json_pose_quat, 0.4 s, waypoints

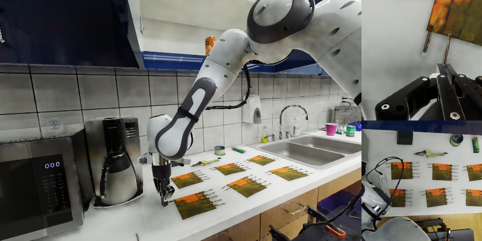R 473 351 30, -3 0 -100, -98 -21 3, 6. Camera -46 487 424, 91 -39 -13, -40 -91 -5
{"arm": {"position": [0.473, 0.351, 0.030], "rotation": [0.010, 0.778, -0.629, -0.011], "gripper": 0.006}}

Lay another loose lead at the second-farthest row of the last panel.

{"arm": {"position": [0.476, 0.346, 0.020], "rotation": [0.001, 0.734, -0.679, -0.003], "gripper": 0.000}}
